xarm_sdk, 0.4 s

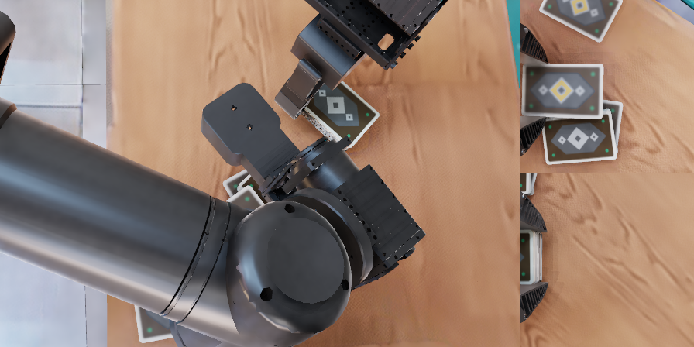R 432 -6 33, 0 0 -100, 72 -70 0, 53. L 249 44 28, 0 0 -100, 57 -82 0, 56. Camera 150 194 696, 26 -20 -94, -6 -98 19
right.set_servo_cartesian([432.0, -5.8, 32.7, 180.0, -0.3, 45.7])
right.set_gripper_position(476)
left.set_servo_cartesian([249.2, 43.8, 28.3, -180.0, -0.1, 35.0])
left.set_gripper_position(504)

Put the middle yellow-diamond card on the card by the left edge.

right.set_servo_cartesian([403.6, 10.7, 30.7, 180.2, -0.2, 45.9])
right.set_gripper_position(420)
left.set_servo_cartesian([230.6, 80.3, 28.6, -179.4, 0.0, 26.5])
left.set_gripper_position(453)
